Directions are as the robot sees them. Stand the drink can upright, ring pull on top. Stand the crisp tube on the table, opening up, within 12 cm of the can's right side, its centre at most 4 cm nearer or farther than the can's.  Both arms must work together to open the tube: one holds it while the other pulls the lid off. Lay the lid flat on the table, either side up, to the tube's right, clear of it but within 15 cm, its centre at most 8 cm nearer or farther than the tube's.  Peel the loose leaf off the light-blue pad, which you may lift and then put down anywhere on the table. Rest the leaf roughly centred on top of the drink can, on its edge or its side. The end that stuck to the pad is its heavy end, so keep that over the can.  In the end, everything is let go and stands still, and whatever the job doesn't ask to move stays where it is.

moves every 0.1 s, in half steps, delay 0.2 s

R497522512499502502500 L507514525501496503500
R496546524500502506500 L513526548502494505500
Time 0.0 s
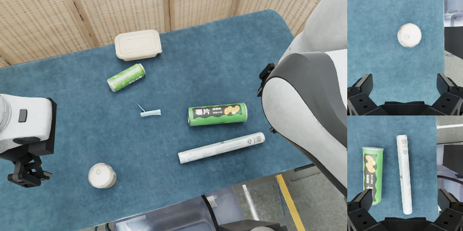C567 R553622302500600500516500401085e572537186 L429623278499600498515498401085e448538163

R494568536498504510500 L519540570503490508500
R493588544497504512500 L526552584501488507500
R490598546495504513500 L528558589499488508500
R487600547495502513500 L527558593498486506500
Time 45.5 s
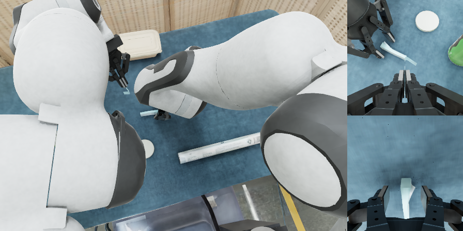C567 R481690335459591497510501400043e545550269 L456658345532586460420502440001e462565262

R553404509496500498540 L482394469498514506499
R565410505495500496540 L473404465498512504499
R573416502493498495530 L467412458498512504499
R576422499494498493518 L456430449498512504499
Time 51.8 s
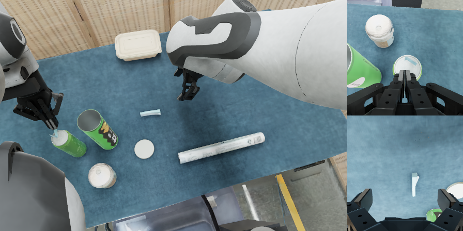C567 R501662343459591495510499401085e555538254 L412648305515586451405499469001e454543241

L511528500
L514522502505498498499
L516518504506498496499
L516516504506498496499
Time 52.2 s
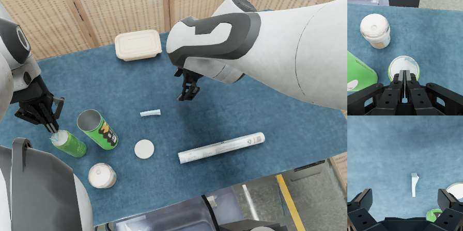C567 R501662343459591495510499401085e555538254 L411651303514585450405497469001e455544242

L516514502506498496499
L516514502506498496499
L515512500504498495519
L513506499503500497519
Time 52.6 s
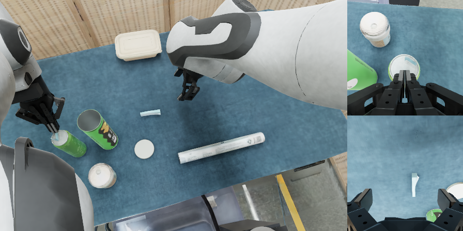C567 R501662343459591495510499400085e555538254 L411652304514586451405498469001e455544242

L509500499502500496518
L506496500501500498506
L504494500
L503494499e489492491
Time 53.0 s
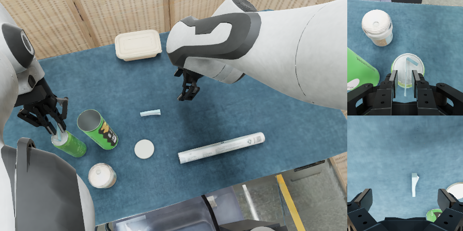C567 R501662343459591495510499400085e555538254 L413654304515586451405499469020e455544242

L503494499
L501496498
L496496498
L493498497
L491500496
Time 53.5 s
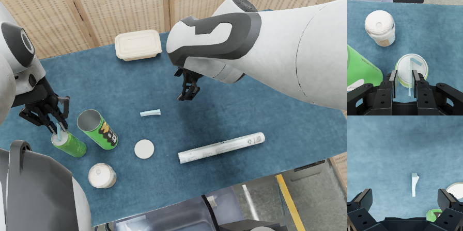C567 R501662343459591495510500401085e555538253 L414654304516586452405501469020e454543241

L493480497
L493460497
L491438496499500502540
L487422495499500502540
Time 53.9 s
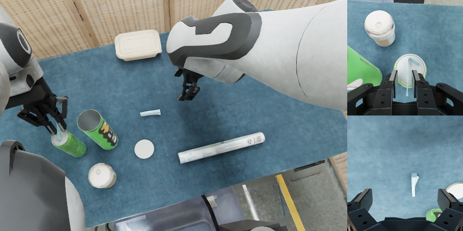C567 R501662343459591495510500401085e555538253 L413653304517586452405501468020e453543241

L479410493499500502540
L473406493499502502540
L467404491497502501539
L465406490497502503526
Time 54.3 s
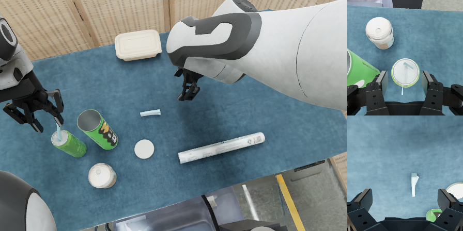C567 R501662343459591495510500401085e555538253 L411644303517587453405501468053e450540236

L475432492497502503514
L486458497
L496478498494502504500
L501490498494502504500
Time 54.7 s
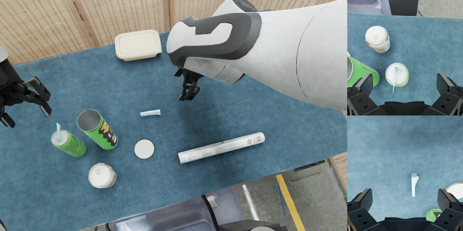C567 R501662343459591495510500401085e555538253 L406633302518587454405502468085e446537232

L501492498493502506500
L500492500493502506500
L499492502495502507500
L497494503496502505500
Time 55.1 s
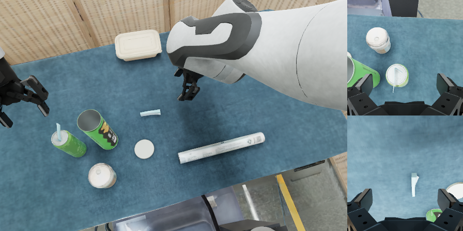C567 R501662343459591495510500401085e555538253 L406632302518587454405503468085e445537231

L492498503
L493502501
L494504500
L498504499
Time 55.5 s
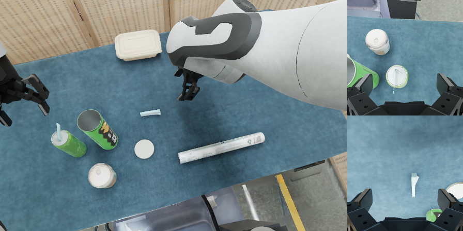C567 R501662343459591495510500401085e555538253 L406631302516586452405500469085e446537231

L500502500
hold
hold
hold
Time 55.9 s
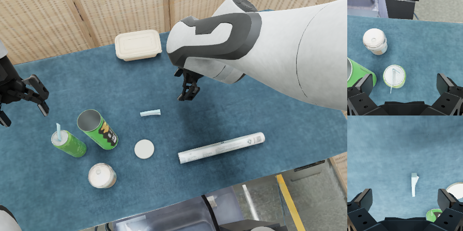C567 R501662343459591495510500401085e555538253 L405631302515586451405498468085e447538233

hold
hold
hold
hold
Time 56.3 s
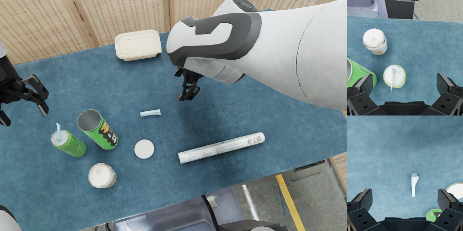C567 R501662343459591495510500401085e555538253 L405631302515586451405499469085e447538233

hold
hold
hold
hold
